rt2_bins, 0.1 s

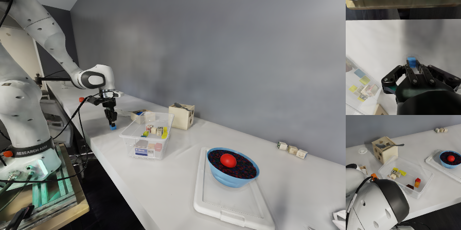R 336 50 35, 0 -7 -100, -2 100 -7, 28. Camera 63 -749 370, 67 67 -32, 71 -70 5

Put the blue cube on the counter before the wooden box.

0 128 128 128 128 129 128 110
